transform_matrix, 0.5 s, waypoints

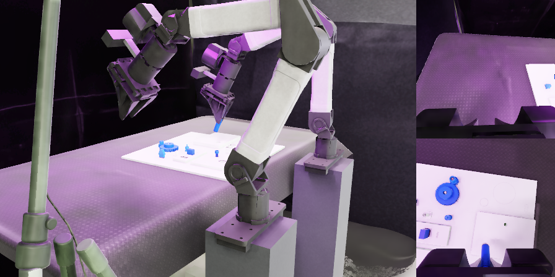R 341 -201 98, 43 5 -90, 14 -99 1, 13. L 311 266 199, 75 -1 -67, 0 -100 1, 28. Camera -328 951 382, 51 -82 -25, -85 -53 0
right matrix: 0.889 0.145 0.434 0.341 0.134 -0.989 0.054 -0.201 0.437 0.010 -0.899 0.098; gripper: 0.013
left matrix: 0.666 -0.002 0.746 0.311 0.008 -1.000 -0.010 0.266 0.746 0.013 -0.666 0.199; gripper: 0.028

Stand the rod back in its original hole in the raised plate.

right matrix: 0.922 0.137 0.362 0.338 0.126 -0.991 0.053 -0.202 0.366 -0.003 -0.931 0.069; gripper: 0.000
left matrix: 0.667 -0.002 0.746 0.311 0.009 -1.000 -0.010 0.266 0.745 0.013 -0.666 0.199; gripper: 0.027
